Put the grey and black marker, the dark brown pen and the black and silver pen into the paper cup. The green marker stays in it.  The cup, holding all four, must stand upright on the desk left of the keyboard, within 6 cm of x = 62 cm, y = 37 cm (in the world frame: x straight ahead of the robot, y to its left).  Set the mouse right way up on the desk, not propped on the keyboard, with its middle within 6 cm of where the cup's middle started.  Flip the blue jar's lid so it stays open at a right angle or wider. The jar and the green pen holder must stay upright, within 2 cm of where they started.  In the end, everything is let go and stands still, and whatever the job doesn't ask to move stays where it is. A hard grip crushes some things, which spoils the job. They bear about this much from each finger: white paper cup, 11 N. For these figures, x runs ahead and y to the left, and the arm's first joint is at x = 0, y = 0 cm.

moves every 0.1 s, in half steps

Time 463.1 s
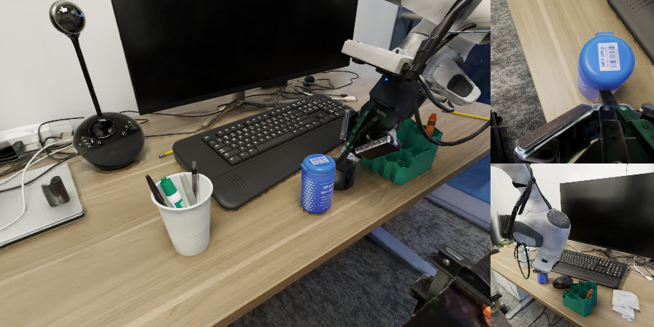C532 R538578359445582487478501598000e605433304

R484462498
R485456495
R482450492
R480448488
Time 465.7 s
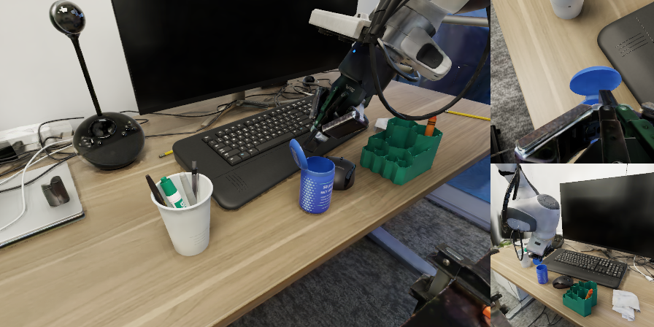C532 R525566359444582489480500598000e602429297

R574428501498498501540
R574420490496498501540
R571416483496498501540
R567416480494498502540
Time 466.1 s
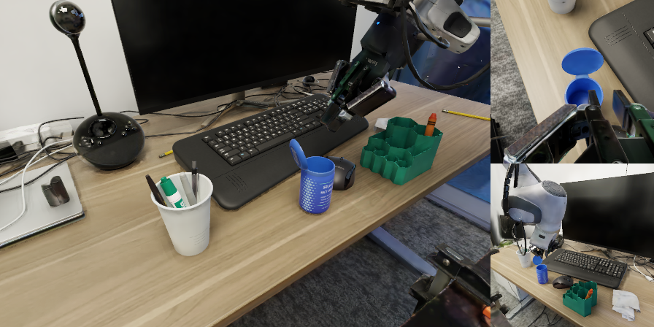C532 R533557362445583490480499598026e607424293

R553436477494498502540
R537456475494498502540
R526476473496498501540
R519486471496498501540
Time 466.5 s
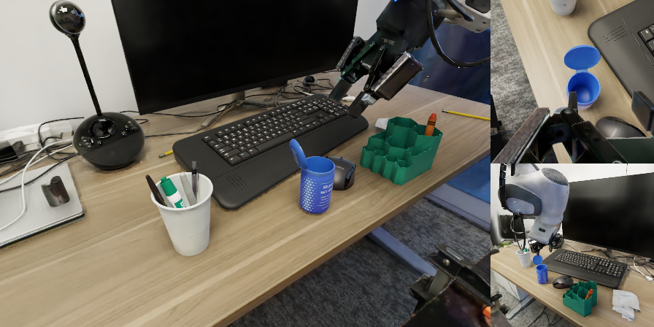C532 R536552362444582490481499598063e610421289

R516490474496498501530
R513488480496498501521
R510488487498498501512
R507490495
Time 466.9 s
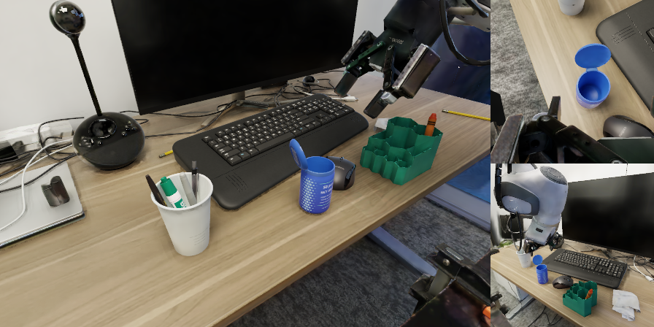C532 R538551359444582488480501598089e611419288

R503494501
R501500502
R499504503
R499504503
R499504503
R497504503
R497504503
R497504503
R497504503
R497504503
R497504503
R497504503
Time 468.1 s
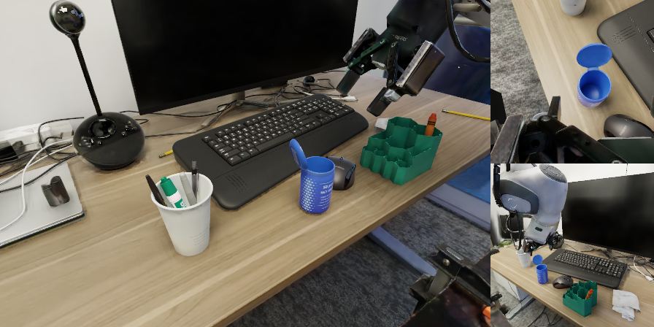C532 R539550359444582488479501598089e612419287

R497502503
R498500505
R498500505
R498500505
R497500503
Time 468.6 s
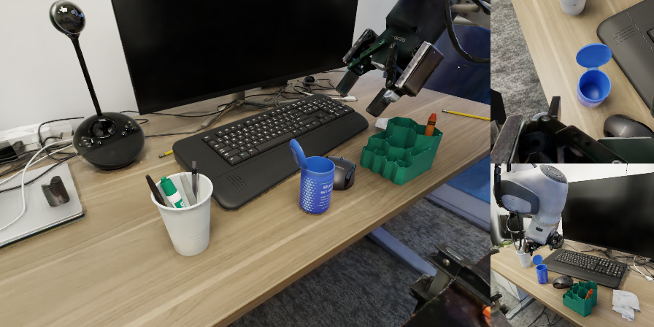C532 R538551359444582488479501598089e612419287

hold
hold
hold
hold
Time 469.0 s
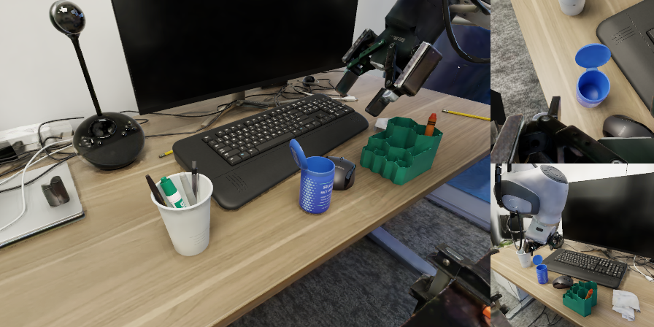C532 R538551359444582488479501598089e612419288

done
